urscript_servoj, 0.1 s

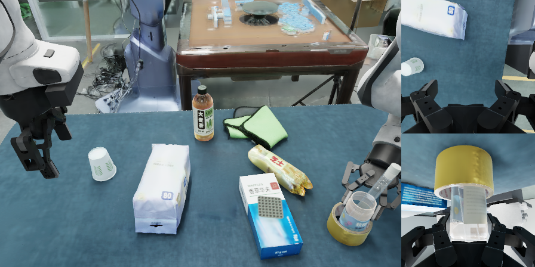R joints -10 33 -18 -114 21 84 -41, 341 -353 96, -63 61 -48, -71 -71 2, 52. L joints 1 -41 1 -152 -1 113 44, 338 255 319, 3 -3 -100, -100 -5 -3, 85. Camera -41 11 676, 76 -1 -65, -5 -100 -3
servoj([-0.1803, 0.5793, -0.3089, -1.9909, 0.3686, 1.4653, -0.7103]) # right
rq_move(99) # right
servoj([0.0170, -0.7135, 0.0106, -2.6614, -0.0193, 1.9760, 0.7724]) # left
rq_move(0) # left

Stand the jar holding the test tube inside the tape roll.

servoj([-0.1874, 0.6044, -0.3015, -1.9855, 0.3953, 1.5031, -0.7232]) # right
rq_move(219) # right
